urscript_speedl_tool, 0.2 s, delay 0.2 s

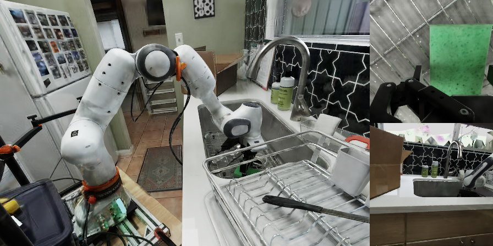R 233 625 685, -2 100 -1, 58 2 81, 87. Camera 683, -5 44 90, 99 11 0

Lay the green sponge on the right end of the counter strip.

speedl(in_tool([0.000, -0.001, 0.003, 0.00, 0.00, 0.00]), a=5)
rq_move(2)
